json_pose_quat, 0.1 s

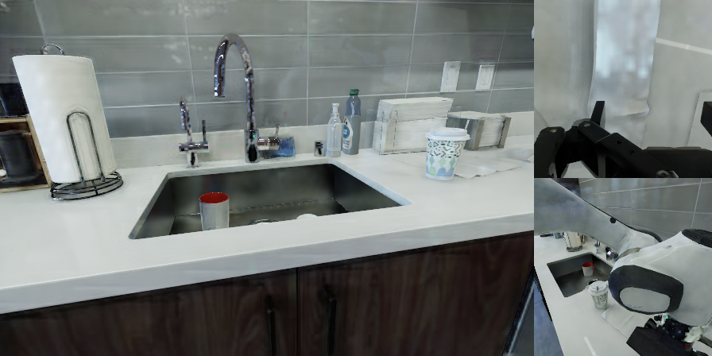R 391 -512 80, 4 6 -100, 9 99 6, 88. Camera 123 531 231, 85 -43 -32, -46 -89 -4
{"arm": {"position": [0.391, -0.512, 0.080], "rotation": [0.021, 0.047, 0.998, 0.030], "gripper": 0.088}}

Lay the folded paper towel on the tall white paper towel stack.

{"arm": {"position": [0.389, -0.532, 0.071], "rotation": [-0.001, 0.068, 0.998, 0.000]}}
